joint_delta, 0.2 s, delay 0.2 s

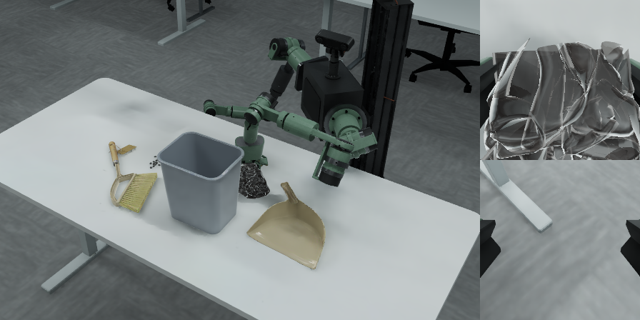R joints 108 -86 -68 -81 14 53 -8, 735 -431 -419, 75 1 -66, 0 -100 -1, 75. L joints -69 22 48 -108 -140 79 49, 495 364 33, -4 -37 -93, -100 9 1, 68. Torso joints 229. Base. Head 41 17. Camera 904 2052 1357, -18 -79 -59, -98 22 0

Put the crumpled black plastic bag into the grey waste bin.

L490508496517488517502496 B500500500
